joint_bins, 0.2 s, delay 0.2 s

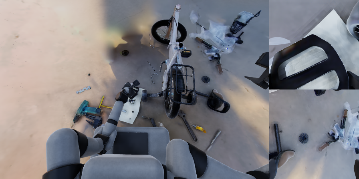R joints 41 79 92 -105 22 12 -83, 380 -531 532, 69 11 -71, 67 -44 59, 89. L joints 10 -4 -18 -94 -52 36 -48, 500 -10 57, 41 -41 -81, -81 -58 -11, 80. Camera 89 -34 933, 43 1 -90, 0 -100 -1

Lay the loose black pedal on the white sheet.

128 128 128 128 128 128 128 253 129 127 129 132 128 125 131 112
